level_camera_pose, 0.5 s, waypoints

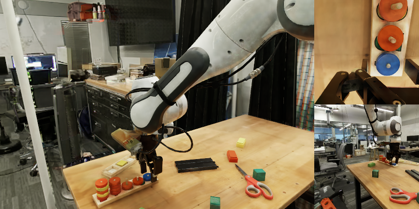R -39 422 649, 0 100 0, -57 0 82, 57. Camera 447, -1 25 97, 100 2 0
R490605412500600500443500582057

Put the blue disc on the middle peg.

R490605412500600500443500582000
